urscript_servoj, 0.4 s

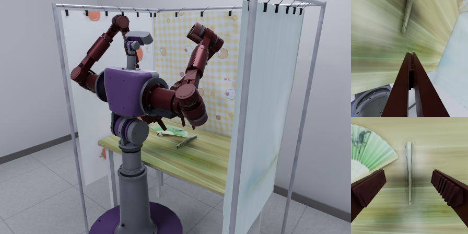R joints 40 108 -39 -93 -66 -45 -85, 435 -33 112, 23 1 -97, 1 -100 0, 72. L joints 123 -107 -109 -124 62 29 69, 247 7 145, 20 -56 -80, 29 -75 59, 0. Camera -810 -966 741, 72 60 -34, 64 -77 0
servoj([0.6911, 1.8931, -0.6862, -1.6303, -1.1546, -0.7931, -1.4921]) # right
rq_move(56) # right
servoj([2.1536, -1.8755, -1.9054, -2.1721, 1.0820, 0.5075, 1.1982]) # left
rq_move(255) # left

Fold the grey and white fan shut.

servoj([0.6569, 1.8777, -0.6798, -1.6358, -1.2214, -0.8015, -1.4706]) # right
rq_move(55) # right
